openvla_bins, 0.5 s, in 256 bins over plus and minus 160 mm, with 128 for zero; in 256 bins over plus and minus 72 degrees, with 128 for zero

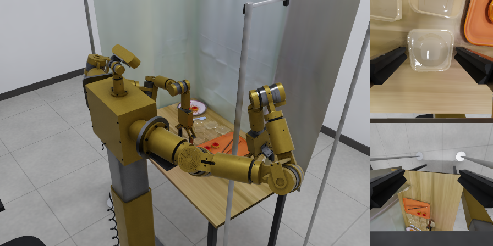R 305 181 1414, 22 69 69, -78 55 -31, 91. L 4 117 2069, 0 84 55, 62 43 -66, 85. Camera 1284, 0 -83 -56

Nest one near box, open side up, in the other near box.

128 128 128 128 128 128 255 134 76 129 128 137 135 90
